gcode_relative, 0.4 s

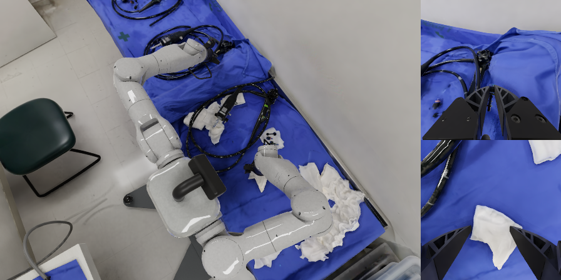R 328 -18 18, 0 0 -100, 84 -54 0, 72. L 458 599 114, 60 22 -77, 34 -94 -1, 16. Camera 0 -128 1301, 16 27 -95, 86 -51 0

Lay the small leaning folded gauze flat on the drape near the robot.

T1 G91 G1 X0.5 Y-2.1 Z25.1 A0.1 B0.0 C0.0 S77.2
T2 G91 G1 X3.5 Y-109.0 Z0.6 A-0.1 B-0.2 C-8.9 S0.0
